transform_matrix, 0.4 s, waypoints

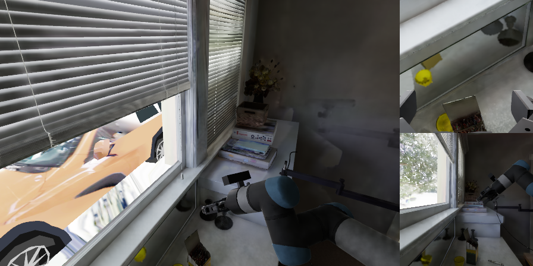R 452 -80 359, 73 -18 -66, -39 -90 -19, 85. Camera 193 433 881, 48 -78 -40, -85 -53 0
matrix: 0.559 -0.387 0.733 0.452 -0.392 -0.903 -0.177 -0.080 0.730 -0.188 -0.657 0.359; gripper: 0.085

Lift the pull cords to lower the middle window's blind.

matrix: 0.326 -0.277 0.904 0.450 -0.094 -0.961 -0.261 -0.091 0.941 0.000 -0.340 0.412
